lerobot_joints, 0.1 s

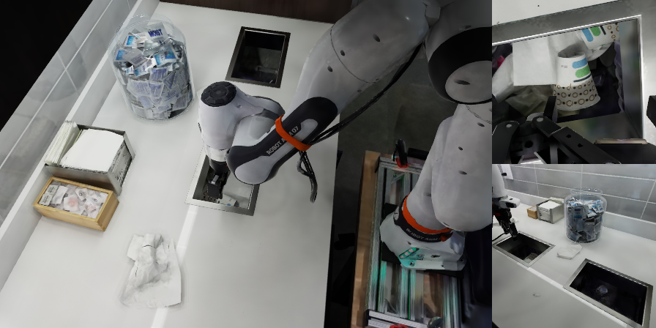R joints -3 8 4 -138 -1 148 9, 497 10 29, 0 0 -100, 13 99 0, 88. Camera 320 493 905, 13 -53 -84, -97 -24 0
{"j1.pos": -2.8, "j2.pos": 7.8, "j3.pos": 3.8, "j4.pos": -138.1, "j5.pos": -1.4, "j6.pos": 147.6, "j7.pos": 9.3, "grip.pos": 100}

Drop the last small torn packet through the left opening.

{"j1.pos": -2.7, "j2.pos": 7.6, "j3.pos": 3.8, "j4.pos": -138.5, "j5.pos": -1.3, "j6.pos": 147.0, "j7.pos": 9.5, "grip.pos": 100}
